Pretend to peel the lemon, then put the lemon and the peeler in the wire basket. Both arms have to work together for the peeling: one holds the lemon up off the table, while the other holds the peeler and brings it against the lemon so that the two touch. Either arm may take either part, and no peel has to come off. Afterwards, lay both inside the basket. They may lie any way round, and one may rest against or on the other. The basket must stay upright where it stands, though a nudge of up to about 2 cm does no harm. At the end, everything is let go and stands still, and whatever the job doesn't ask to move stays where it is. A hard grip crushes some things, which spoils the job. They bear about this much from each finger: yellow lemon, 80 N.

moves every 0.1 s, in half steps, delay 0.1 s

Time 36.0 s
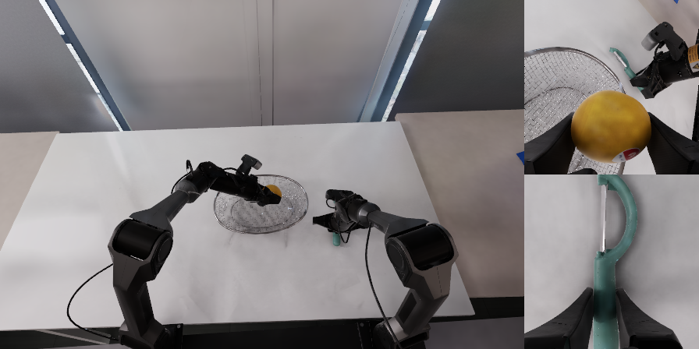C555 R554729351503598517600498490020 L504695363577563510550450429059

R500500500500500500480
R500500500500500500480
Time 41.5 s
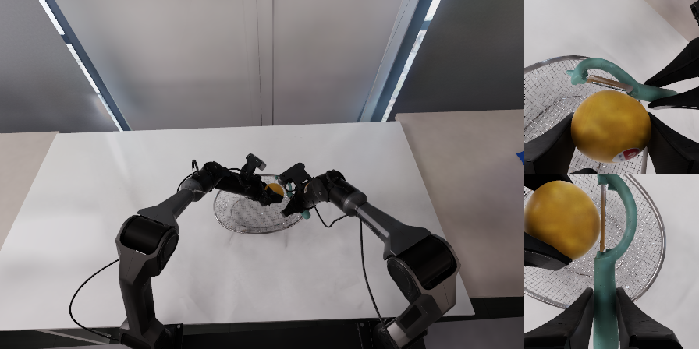C555 R520700359476592530579500562020 L506699366576564512548458423059

R489494488
R494504494
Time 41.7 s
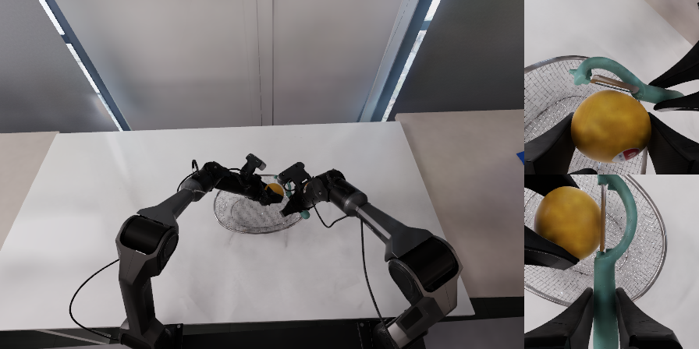C555 R520699359476592530579501561020 L506699366576564512548458423059

R499508498
R498514501
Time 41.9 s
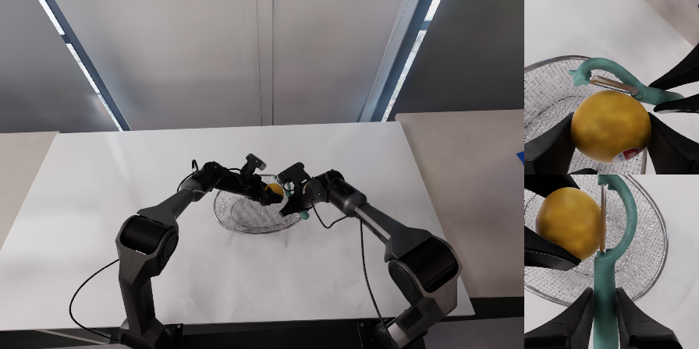C555 R519699358476592530580501560020 L506699366576564512548458423059

R499518503
R499518503
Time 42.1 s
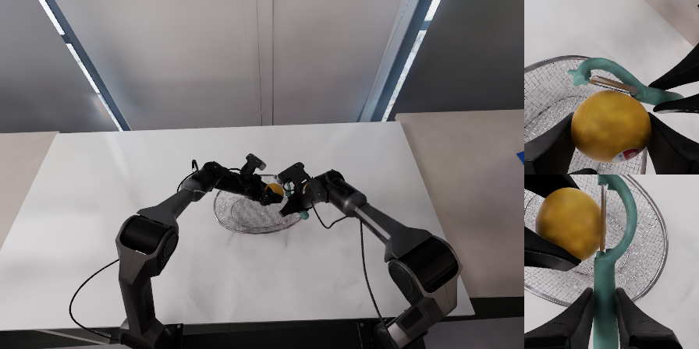C555 R519699359476592531580501560020 L506699366576564512548458423059

R498522501
R497528499
